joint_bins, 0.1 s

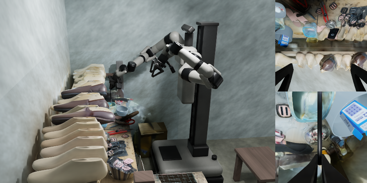R joints -49 35 -62 -103 -56 42 -79, 541 -119 189, 40 -24 -88, 88 36 30, 6. L joints 51 84 116 -134 27 -68 -92, 276 247 407, 57 -3 -82, 2 100 -2, 89. Camera 512 1806 859, -9 -94 -34, -100 9 0

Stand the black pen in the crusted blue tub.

128 129 128 128 128 128 128 0 128 128 128 128 128 128 128 253
